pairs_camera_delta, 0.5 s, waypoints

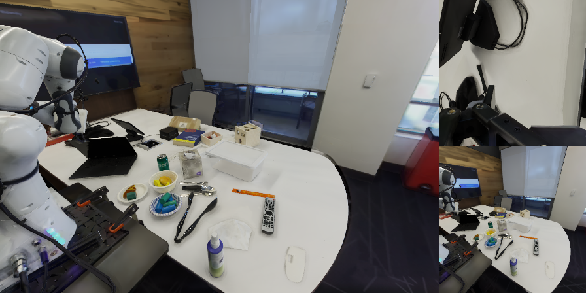R -815 -75 1160, 8 28 96, 9 95 -29, 88. Camera 678, -3 -88 -47

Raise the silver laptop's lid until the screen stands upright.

position x=-4 y=-59 z=+63 rotation rx=-0.2 ry=+0.1 rz=-0.1
